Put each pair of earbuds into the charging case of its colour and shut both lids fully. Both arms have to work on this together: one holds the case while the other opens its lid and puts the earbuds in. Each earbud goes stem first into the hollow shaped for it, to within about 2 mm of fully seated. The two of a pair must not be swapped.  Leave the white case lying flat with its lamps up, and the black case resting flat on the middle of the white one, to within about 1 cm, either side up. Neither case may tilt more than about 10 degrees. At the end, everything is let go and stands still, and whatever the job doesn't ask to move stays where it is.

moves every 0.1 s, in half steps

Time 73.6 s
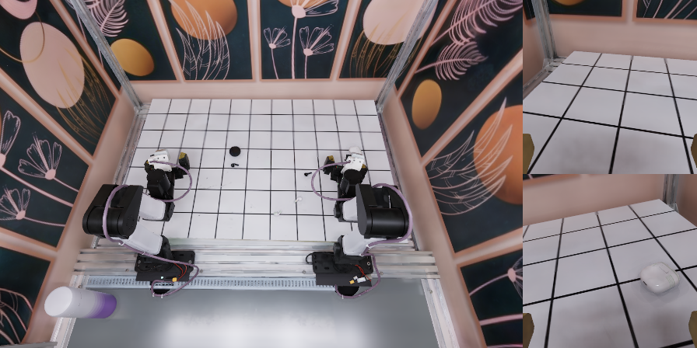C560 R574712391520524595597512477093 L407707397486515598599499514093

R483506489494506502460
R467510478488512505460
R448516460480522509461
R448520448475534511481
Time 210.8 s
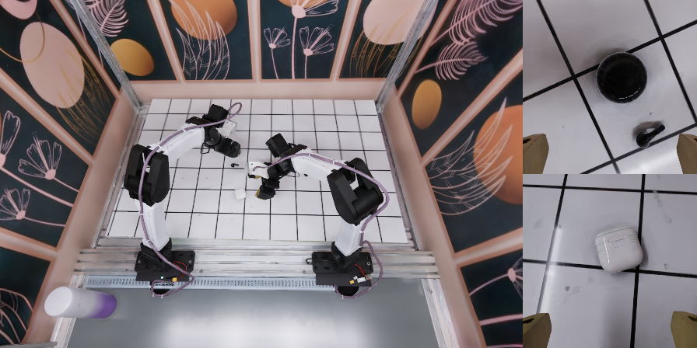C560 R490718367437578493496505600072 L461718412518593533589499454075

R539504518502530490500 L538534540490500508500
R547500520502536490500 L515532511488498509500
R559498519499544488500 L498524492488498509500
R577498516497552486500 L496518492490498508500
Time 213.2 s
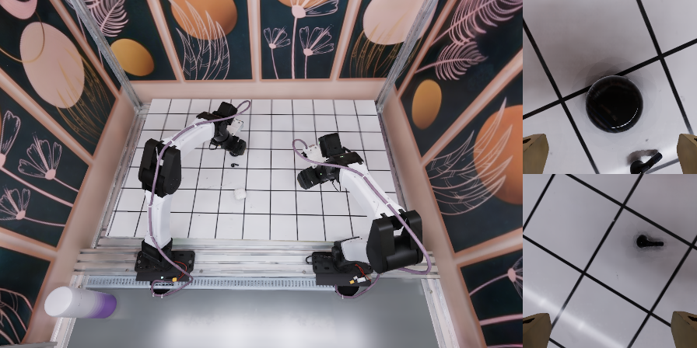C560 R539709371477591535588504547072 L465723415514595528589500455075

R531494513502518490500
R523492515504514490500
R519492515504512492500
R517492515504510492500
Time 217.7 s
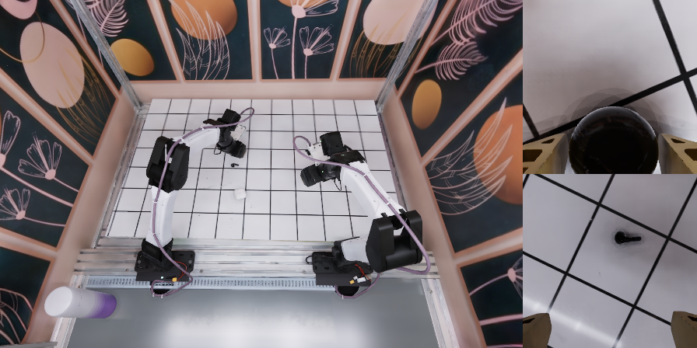C560 R543708373484591537592500540072 L467735418514595528589500455050

L500498500500500500493
L500498500500500500494
L500498500500500500504
hold
L500498500500500500490
L500498500500500500504
L504482496
L506466494
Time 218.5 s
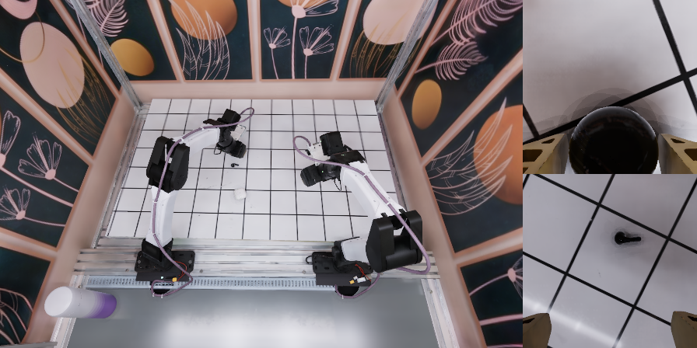C560 R543708373484591537592500540072 L467735418514595528589500455050

L525442473500508500500
L544418452500514500500
L559416437502522500500
L565416431506524498500
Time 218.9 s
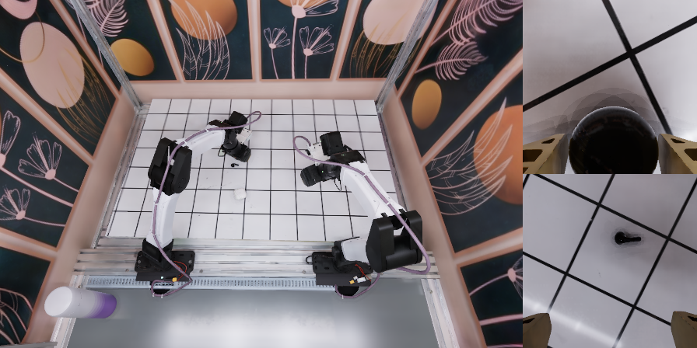C560 R543708373484591537592500540072 L473732411514596525586500448050

L559424437508522496500
L549444436504522496500
L547460432502522498500
L549468430502522498500
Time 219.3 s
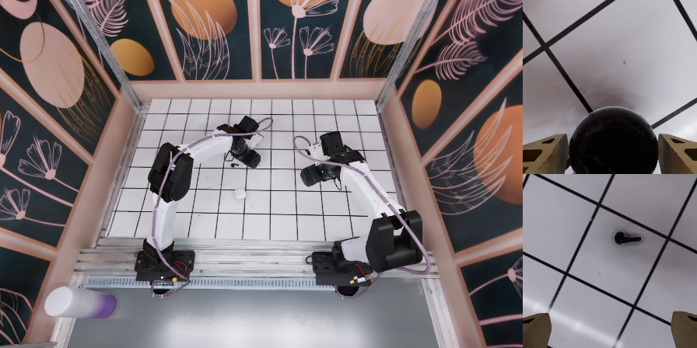C560 R543708373484591537592500540072 L483728401517596524579500439050

L553466427504524498500
L559462431506524496500
L559458437506524494500
L557468443508522492500
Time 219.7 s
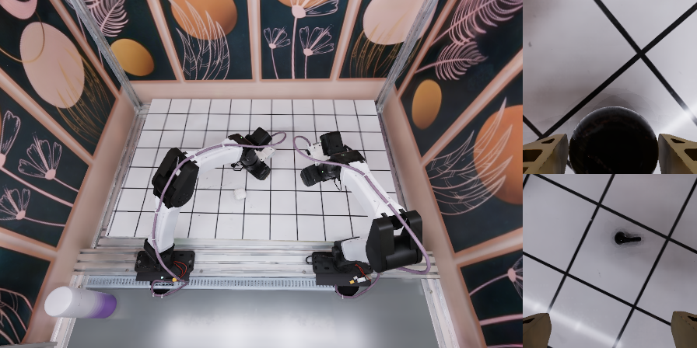C560 R543708373484591537592500540072 L493730388519596520571500430050

L550478450508520492500
L544482456508518492500
L535474476508514490500
L529478489508510490500
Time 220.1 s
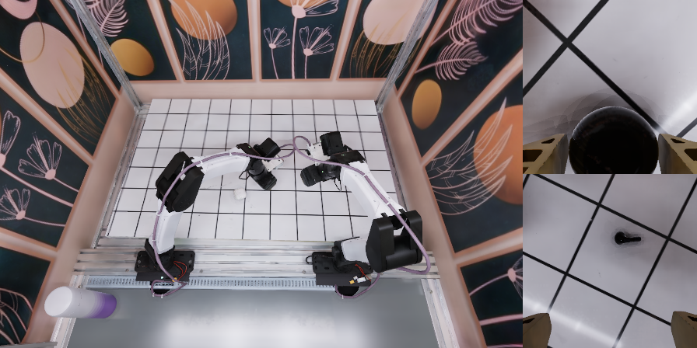C560 R543708373484591537592500540072 L498732380520596518565500424050

L522484495508508490500
L520492493508508492500
L520494491506508492500
L520490493506506492500
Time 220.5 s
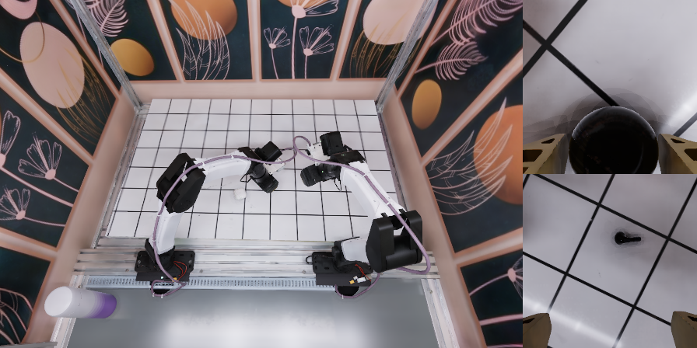C560 R543708373484591537592500540072 L500734378521596518564500423050

L516486499506506494500
L512492501506504494500
L510496502504504494500
L508502502504504496500
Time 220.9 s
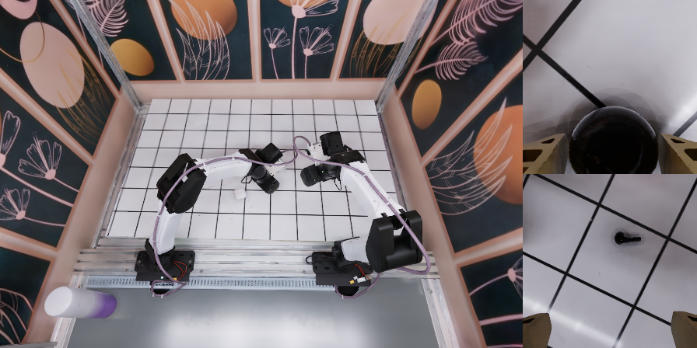C560 R543708373484591537592500540072 L501735378523596519563500422050

L508504500504504496500
L508500502
L506500500
L504500498
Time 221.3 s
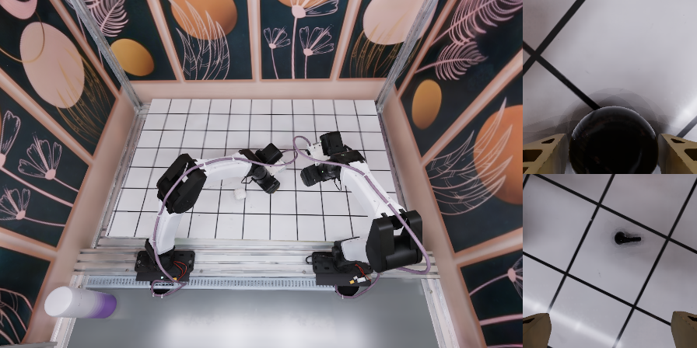C560 R543708373484591537592500540072 L502735378524595520563500422050

hold
hold
hold
L502500498500502500528
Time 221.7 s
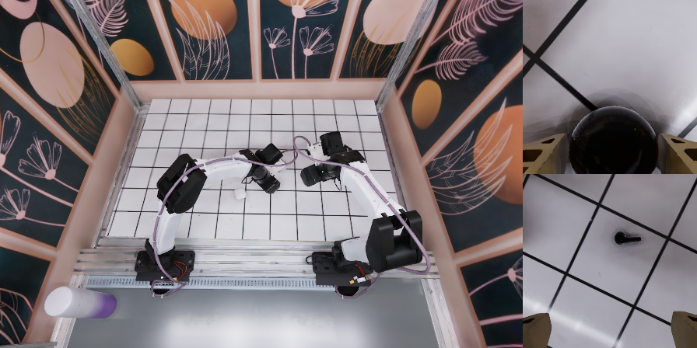C560 R543708373484591537592500540072 L502735379525595520563500422054

L500500498500502500528
L500500498500502500517
hold
hold
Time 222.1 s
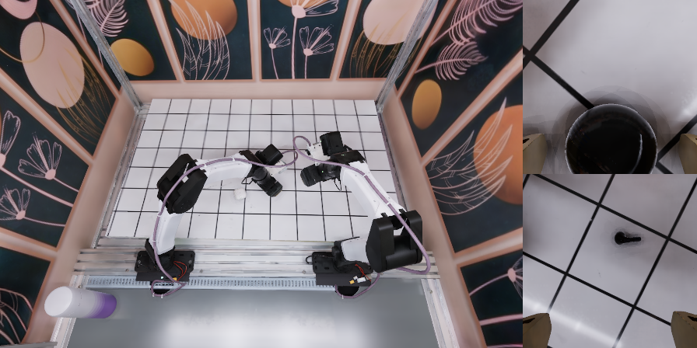C560 R543708373484591537592500540072 L502735378524595520562500422076

hold
hold
hold
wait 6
R490506502502492502500 L498480500
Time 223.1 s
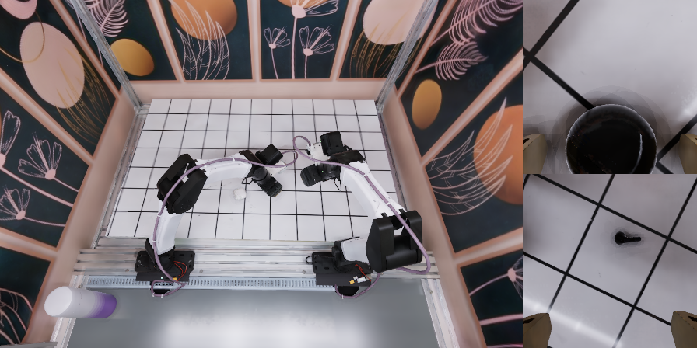C560 R543708373484591537592500540072 L502735378524595520562501422076

R480510503502486504500 L498464500
R466516504504472506500 L488440499
R454524502504460510500 L480418497
R446528499505454512500 L456410498502494498500
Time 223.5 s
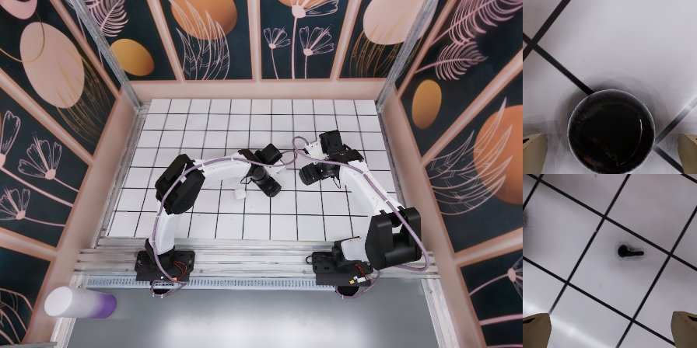C560 R541708375480590539588499548072 L500733377523595519562501421076

R444532493503452514500 L436410501504488494500
R445532489503456512500 L420428502504484496500
R445530489503456512500 L400456499500480500500
R445528487503458512500 L400472497500480500500
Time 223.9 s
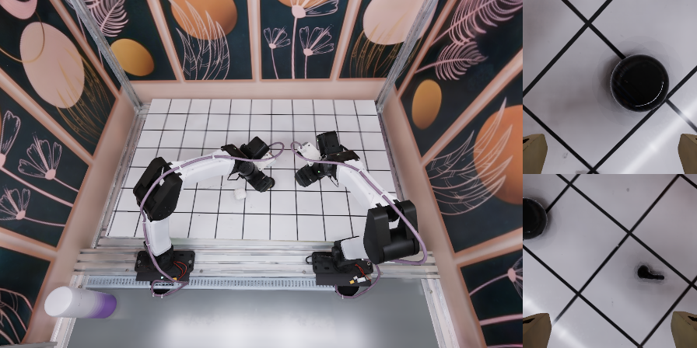C560 R535711377470588537578500563072 L490723377525594523566501425076

R445528487501458512500 L398474495500480500500
R455526484499466512500 L426472501502484498500
R455526482499466512500 L432464505504484496500
R453524482501464512500 L426468503504484496500
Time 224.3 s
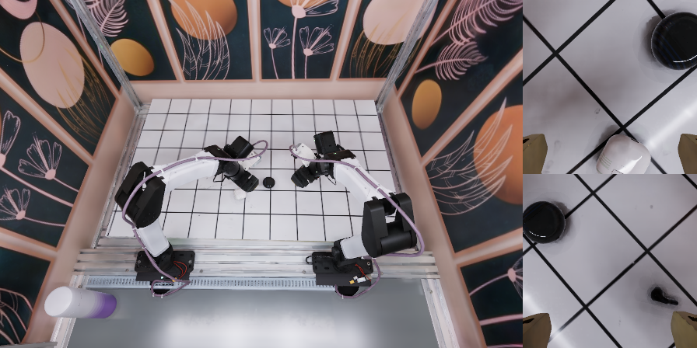C560 R531713378462586535569501573072 L477720376523594525572501431076

R449528482501462512500 L408470500504482496500
R455526480499468512500 L426472503504484496500
R457526478499466512500 L430468503504486496500
R455524478499464512500 L428472499504488498500
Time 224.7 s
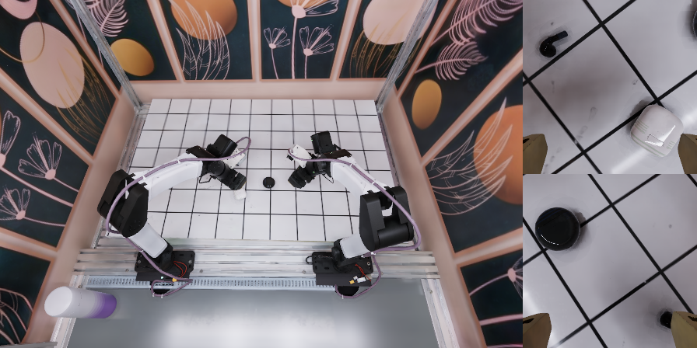C560 R527715379456584532559501581072 L465717377522593529578501437076

R451526478499462512500 L410474494502484498500
R457522478499468512500 L428476493502488498500
R455516480501466512500 L430476491500490498500
R453514484501464514500 L425480488498490498500
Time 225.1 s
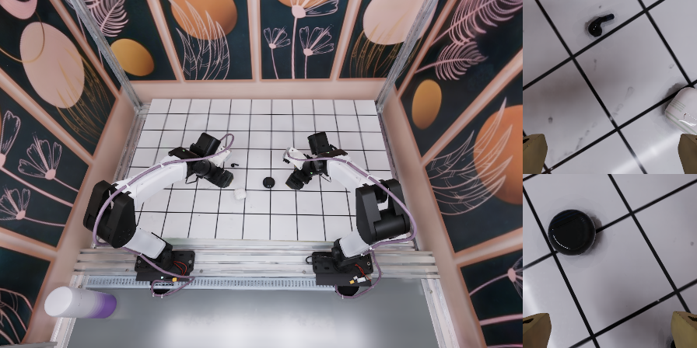C560 R523718378451583526548501588072 L454714378520592534583503444076

R449518484501460514500 L409480484498486496500
R455510486501466514500 L429482483496490496500
R453500490505468514500 L437482481498492496500
R453496490505468516500 L443484483496494496500
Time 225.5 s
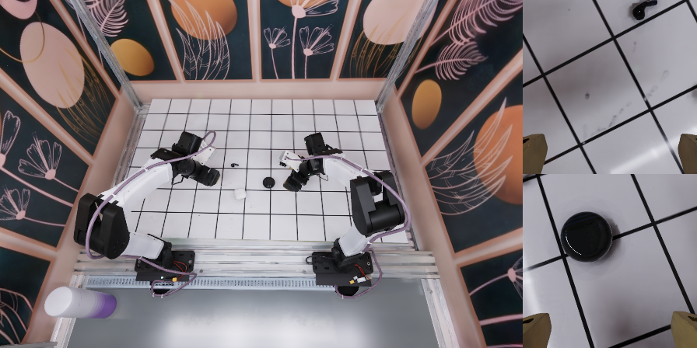C560 R519721378446582520537502593072 L442711378518591536587503450076

R453498490503470514500 L439488481496492496500
R459500488501472514500 L445486483496494496500
R463500486501474512500 L459490480496496496500
R467498486501478512500 L471492479496498496500
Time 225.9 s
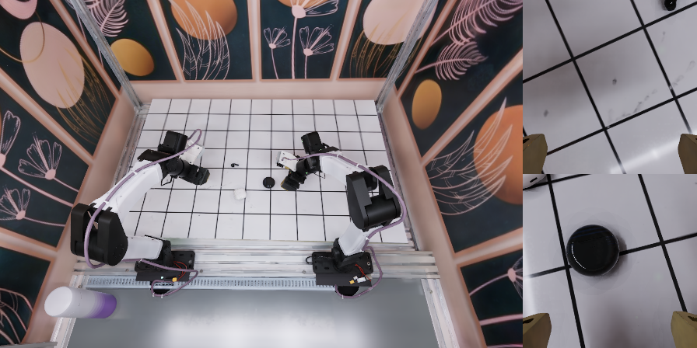C560 R516722379443580517528500596072 L433709378517591538589503455076

R465500484499476512500 L483496481494500496500
R463502484499476512500 L491496482494502496500
R461504486499474514500 L497498484496502496500
R461504482499474514500 L497496486
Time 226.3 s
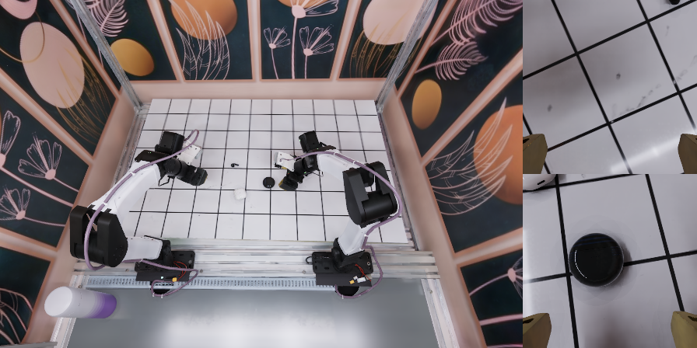C560 R513723380440579513521499598072 L432709378517591537589502454076

R463502484499474514500 L499496486
R463500484499474512500 L497496486
R467498484497480512500 L497496488
R475498479494484510500 L498498492
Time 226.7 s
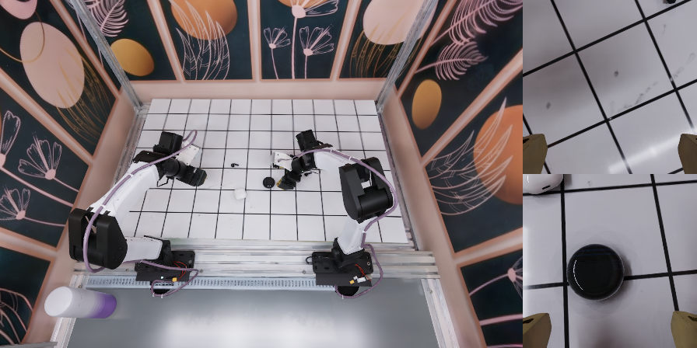C560 R511724381438578511514497599072 L432708377518591537589501454076

R479498475494488510500 L500502494
R481498475492490508500 L500502496
R481498475492490508500
R481498475492490508500
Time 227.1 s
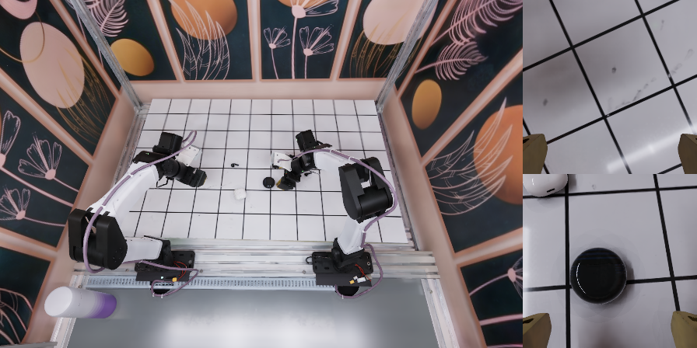C560 R510723380437577509511497599072 L432709376519592536589500454076

R485500479492492506500
R493502482492496504500
R499504486494498502500
R502504490
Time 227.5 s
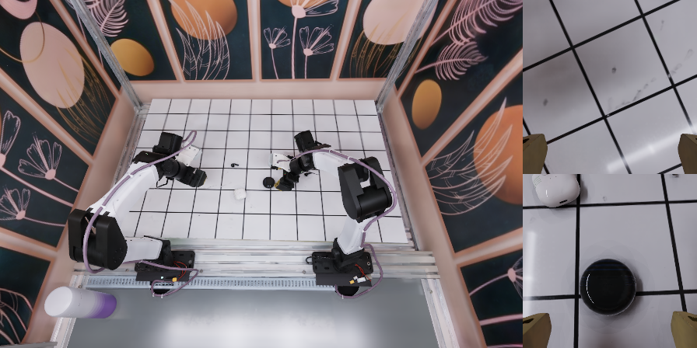C560 R508723379434575507509499600072 L432708376519592536589500454076

R502504494
R504504494
R504504496
R502504496
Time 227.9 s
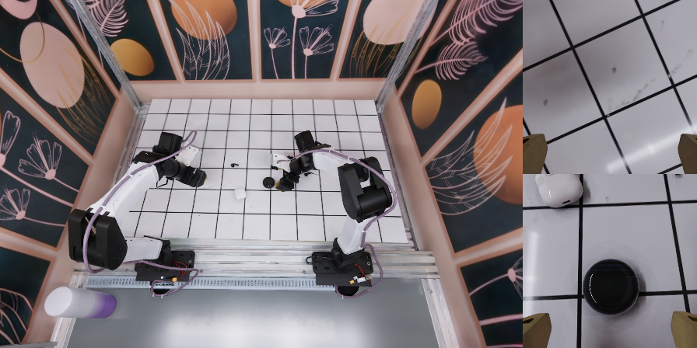C560 R508723378434575506508499600072 L432708376519592536589500454076

R502504498
R502504498
R502504498
R502504498
R502504498
R502504498
hold
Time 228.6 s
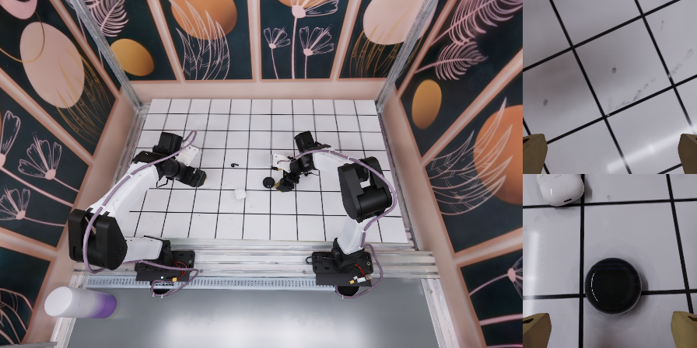C560 R508723378434575506508500600072 L432708376519592536589500454076

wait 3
R488514503
R478528503
R476528505
R477528513
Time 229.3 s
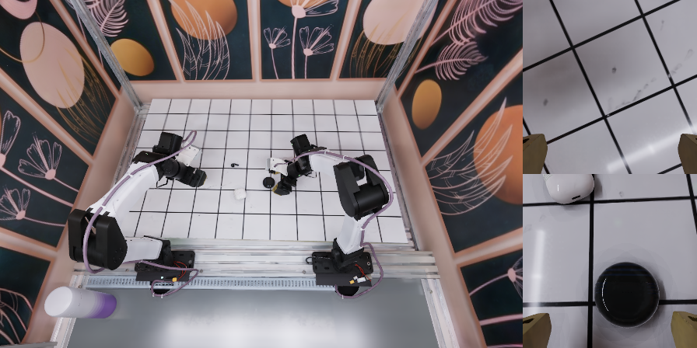C560 R505727376434575502506503600072 L432708376519592536589500454076

R479520521504506500500
R479520523506506500500
R481520521506506500500
R487514519506506498500
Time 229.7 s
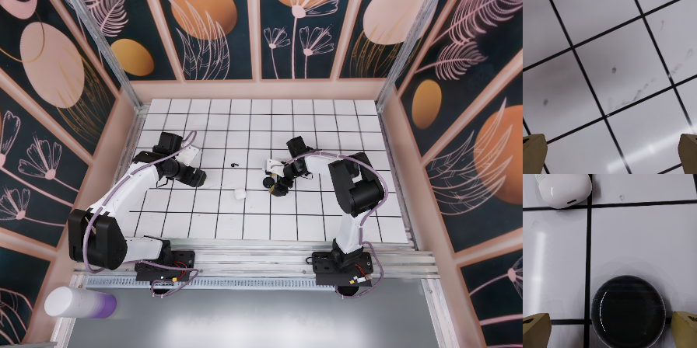C560 R502730376434575502506503600072 L432708376519592536589500454076

R495506520506506498500
R499502520506506498500
R499508520506504498500
R499514520506504498500
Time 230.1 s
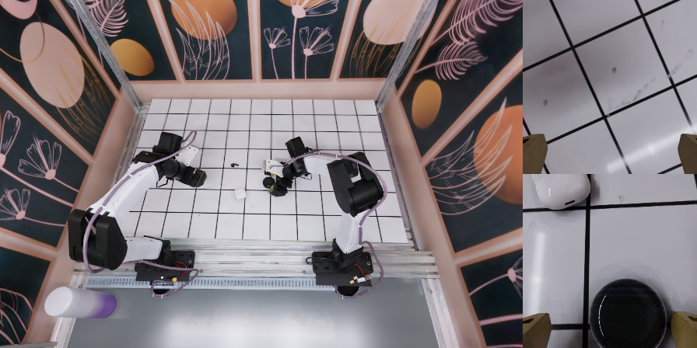C560 R502730376434575502507503600072 L432708376519592536589500454076

R501514518506504498500
R501516518506504498500
R501516518508504498500
R501516518506504498500
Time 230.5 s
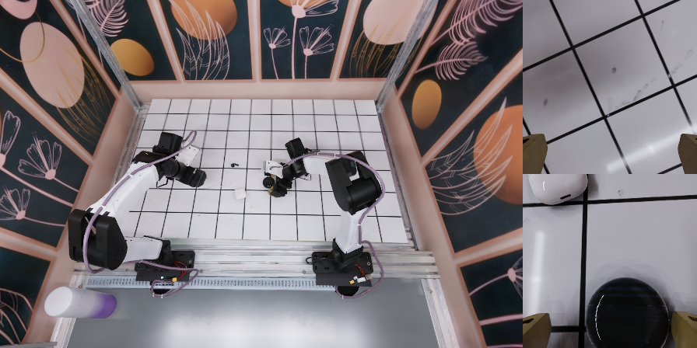C560 R502733376434575502507504600072 L432708376519592536589500454076

R501512516506504498500
R501506518508504498500
R501502518508504500500
R501502516506504498500
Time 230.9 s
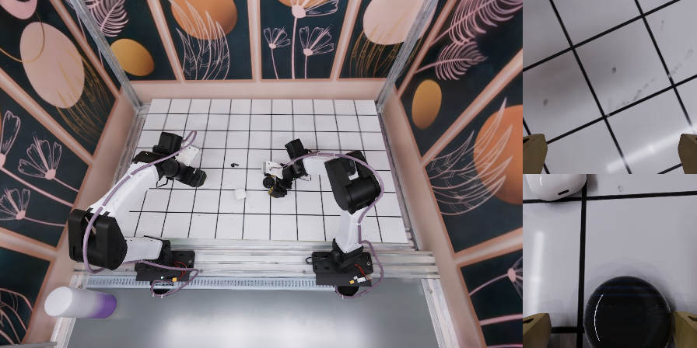C560 R502733376434575502507503600072 L432708376519592536589500454076

R501502516506504498500
R501502514506504498500
R501502512
R500502508
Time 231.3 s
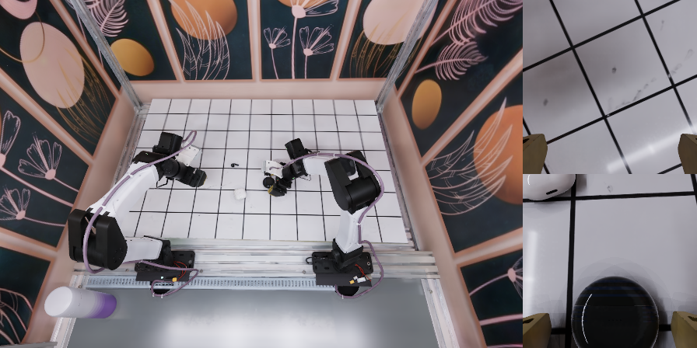C560 R502734378434575505508500600072 L432708376519592536589500454076

hold
hold
hold
R500498498498500500465
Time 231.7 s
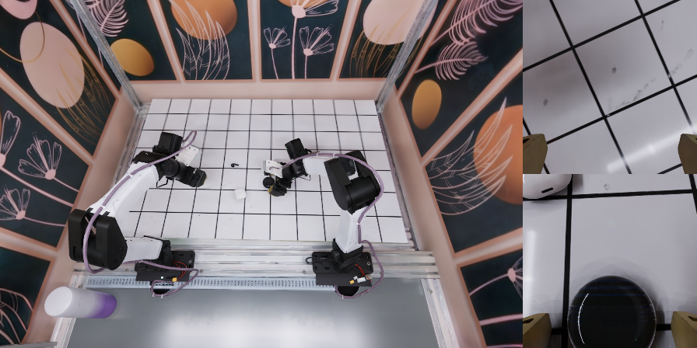C560 R502734379435576506509500600064 L432708376519592536589500454076

R500498498498500500465
R500498498498500500481
R500498498498500500488
R500498498500500500488
R500498498500500500488
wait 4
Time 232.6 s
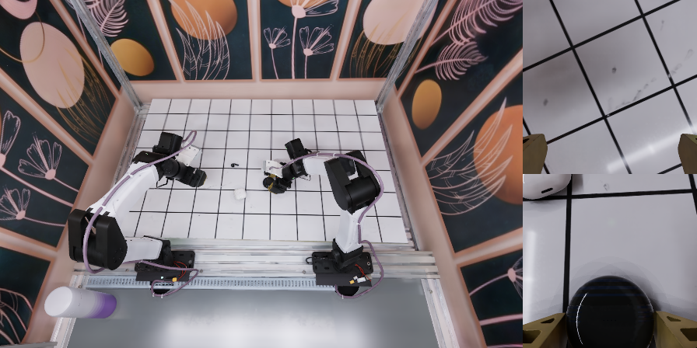C560 R502734379435576506509500600050 L432708376519592536589500454076

R496480498 L512494499500506500460
R494460498 L524486499500514500460
R476436495499494514490 L542476498502528498460
R458410498499490528490 L558466497502542496462
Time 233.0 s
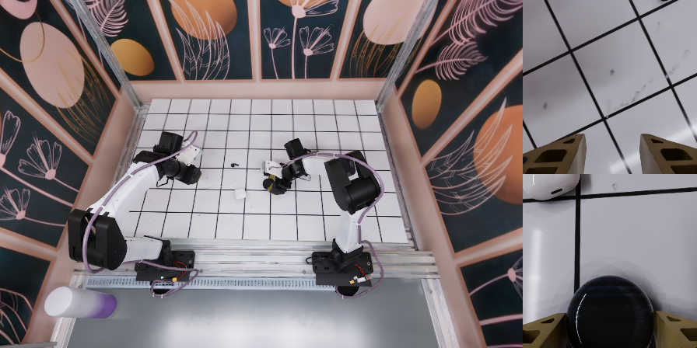C560 R501733377435576503508504600050 L433707376520591537587501450017

R458414504503490528490 L552470496500536496471
R444420503504488538490 L558474489498542494494
R432432495502484546490 L565480483494546496500
R418438494503482554490 L577474480492554494500
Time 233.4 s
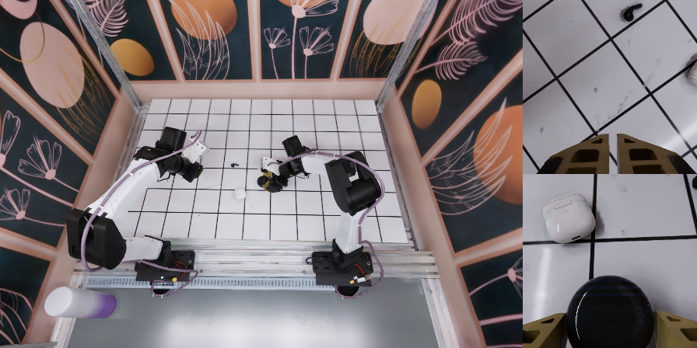C560 R495726376425567499504505600050 L440702377528589536576502435000

R412446496503480560490 L581468482494558494500
R412454494501478560490 L581468478494558494500
R417458490497478560490 L579470474492560494500
R417448488499478560490 L581474472492560494500
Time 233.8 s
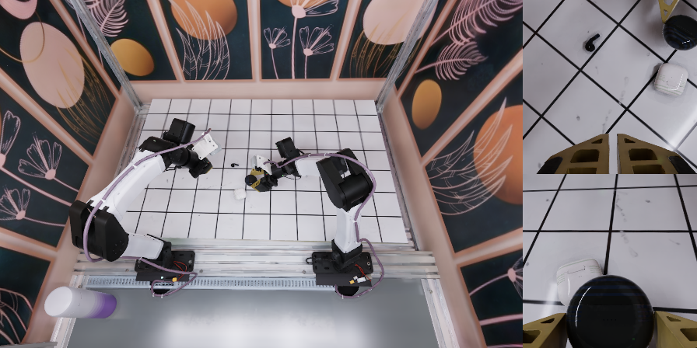C560 R483723376412547493495507600050 L451695377537588529557503418000

R419438488501478562490 L579474474492560494500
R423434490503478560490 L573482473492556496500
R434438491503478554490 L561490473490550496500
R447442490504480548490 L551500472490542496500
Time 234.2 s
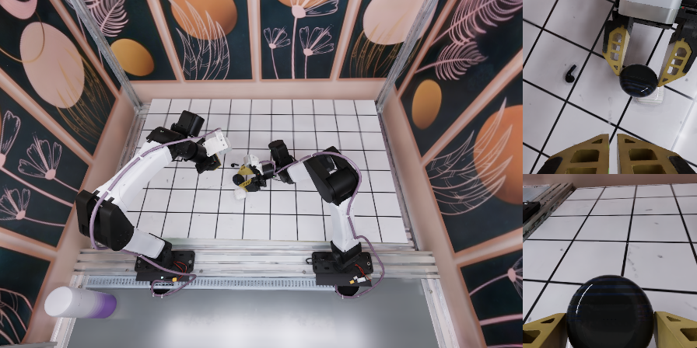C560 R472718375404525485487508599050 L459692376544587521537504407000

R468448494508484536490 L537504474488532497500
R474452493509486530490 L531514475488522497500
R478456493509488528490 L527518479490516496500
R476464493507488526490 L525522481490512498500
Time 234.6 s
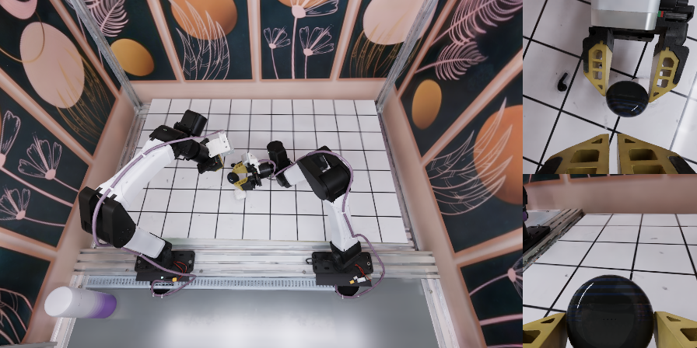C560 R467714374403514482483507598050 L461692375546587518530503405000

R478470493507488522490 L525528483490510498500
R480466495509490522490 L523534485490510498500
R478462499511490522490 L521538487490508498500
R478462501511492524490 L522536489490508498500
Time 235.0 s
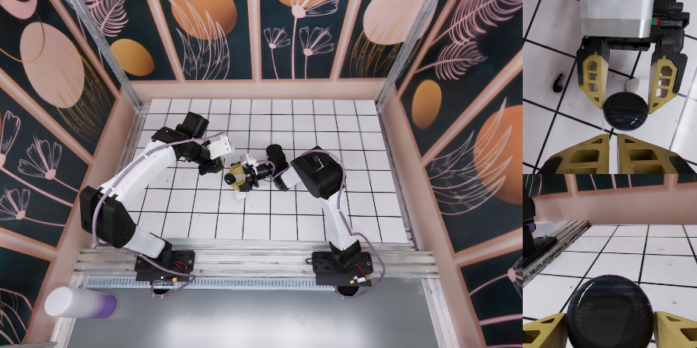C560 R465714373403507479479508598050 L462694374546587517529503404000

R482466501511492520490 L524530489490508496500
R490470500513494515490 L522526489490508496500
R494472502513494511490 L522524489490508496500
R494474504512496509490 L519522487490508498500
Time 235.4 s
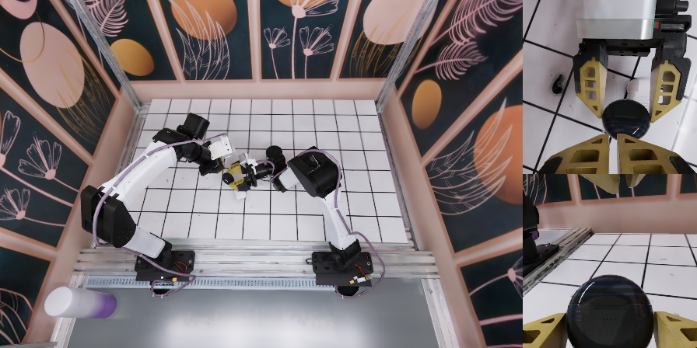C560 R463712373403503477478507597050 L462695375546587517529503404000

R496478504512496509490 L519522487490508498500
R496480502512496507490 L519522487490508498500
R496486502510498508490 L515518487490506498500
R498494502506498504490 L510510492494504498500
